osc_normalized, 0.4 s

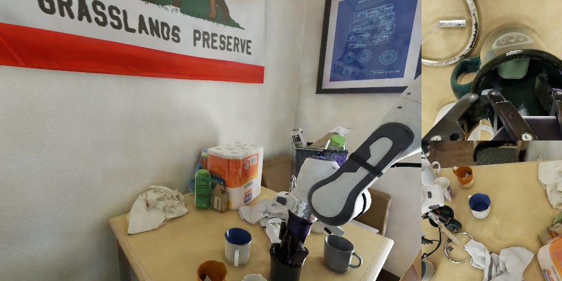R 548 43 73, 13 17 -98, -81 58 0, 46. Camera 257 577 573, 77 -60 -21, -61 -79 2

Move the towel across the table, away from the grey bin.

[0.052, -0.007, 0.479, -0.071, -0.007, -0.045, -0.06]
